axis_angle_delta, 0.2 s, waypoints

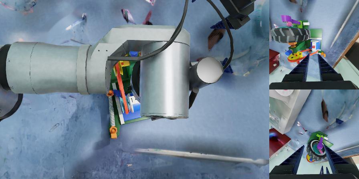R 525 -188 197, 10 29 -95, -76 -59 -26, 74. L 336 -49 174, 16 -2 -99, -96 -24 -15, 31. Camera 155 -2 858, 27 -3 -96, -1 -100 3

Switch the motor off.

right position: 0.0 0.0 0.0; gripper: 7.4
left position: 0.0 0.0 0.5; rotation: 0.27 -0.90 -0.34 0.3; gripper: 3.2
